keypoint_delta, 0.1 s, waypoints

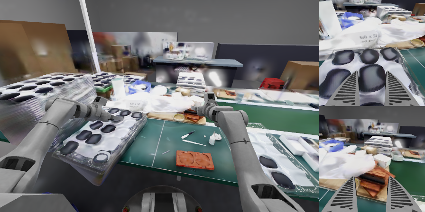R 268 437 746, 0 41 91, 100 -3 1, 90. L -282 499 708, 33 64 69, 91 -3 -41, 75. Base. Camera 613, 0 50 87, 100 0 0

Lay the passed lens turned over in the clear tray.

R497497489491495499500494505 L501478499499495500523502493 B500500499
